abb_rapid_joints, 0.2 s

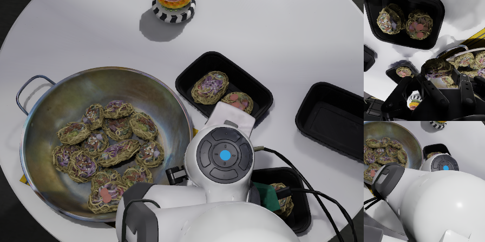R joints -30 7 1 -148 7 175 -22, 467 -265 153, 31 -16 -94, 24 97 -9, 59. Camera 141 -13 1105, 40 -25 -88, -53 -85 0
MoveAbsJ [-29.9,6.9,1.3,-147.7,7.2,175.4,-21.8], vmax, fine, tool0;
g_MoveTo 58.7;

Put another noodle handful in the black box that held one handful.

MoveAbsJ [-36.7,5.6,7.6,-150.5,17.8,178.0,-32.4], vmax, fine, tool0;
g_MoveTo 18.6;
